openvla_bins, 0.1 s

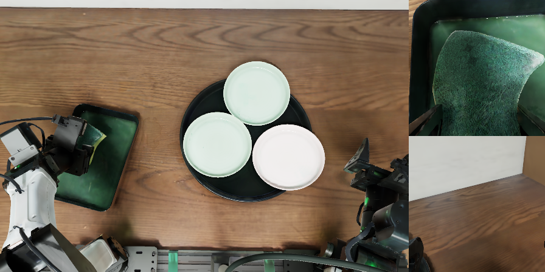R 379 34 699, 36 -82 44, 93 36 -8, 96. L -312 28 854, 14 -25 96, 96 28 -6, 53. Camera 899, -1 -32 -95

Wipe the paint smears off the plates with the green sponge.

128 128 128 128 128 128 255 128 130 136 129 128 128 98
